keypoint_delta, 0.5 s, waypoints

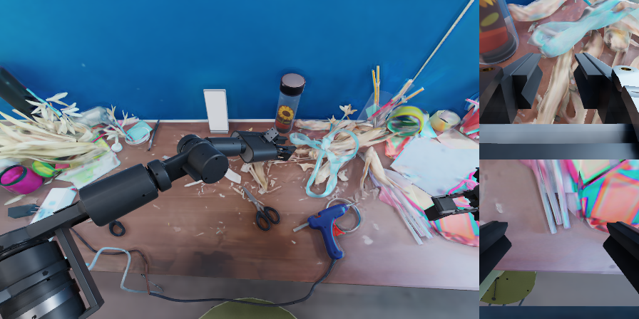R 427 436 137, 0 100 1, 100 0 -1, 78. L 132 516 396, 72 55 43, 52 -1 -85, 31. Camera 541, -3 83 55, 100 4 0

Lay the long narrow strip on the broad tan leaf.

R502499500500500500500500500 L499506502497500504502500496
